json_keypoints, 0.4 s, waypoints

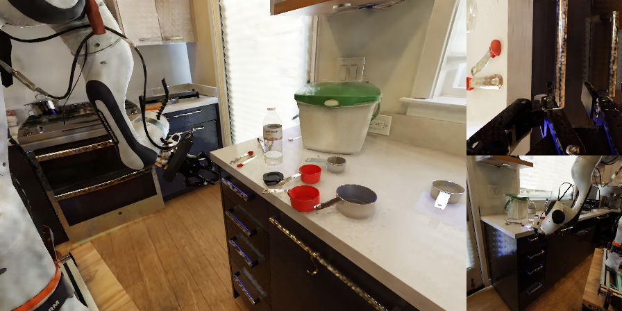R 534 94 -38, 63 -48 -61, -63 15 -76, 34. Camera 80 -479 372, 64 65 -41, 69 -72 -8
{"arm": {"points": [458.3, 152.2, 35.2, 550.7, 90.3, -17.4, 516.9, 98.6, -58.7]}}

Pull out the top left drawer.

{"arm": {"points": [496.2, 105.7, -4.9, 588.1, 43.3, -57.9, 554.5, 52.5, -99.3]}}
